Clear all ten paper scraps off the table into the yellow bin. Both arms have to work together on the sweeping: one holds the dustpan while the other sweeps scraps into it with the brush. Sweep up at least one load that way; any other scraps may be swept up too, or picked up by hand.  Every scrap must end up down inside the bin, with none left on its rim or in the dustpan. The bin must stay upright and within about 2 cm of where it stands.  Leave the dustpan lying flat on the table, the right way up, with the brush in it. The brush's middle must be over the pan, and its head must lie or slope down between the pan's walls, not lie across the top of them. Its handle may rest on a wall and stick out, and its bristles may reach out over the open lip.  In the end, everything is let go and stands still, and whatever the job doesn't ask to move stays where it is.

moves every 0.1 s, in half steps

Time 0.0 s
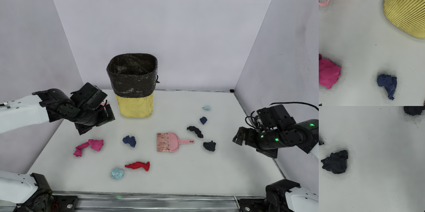C540 R591629345494587549593523471096 L441617364504581559590472534096

R503502518495516497494 L524508497489490504500
R507502536492532494494 L547516496477482507500
R512502553489546491489 L569518493469472509495
R517488568495554489491 L574512494471464507495
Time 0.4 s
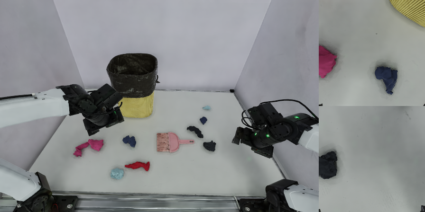C540 R591633347502592538589516457086 L450622363497588548589480541093

R522476577501560489489 L563510487475458508494
R526474578505562490491 L555512483475454508500
R534476577505562488489 L553522482476456510495
R543484573503562489490 L553526482476458510500
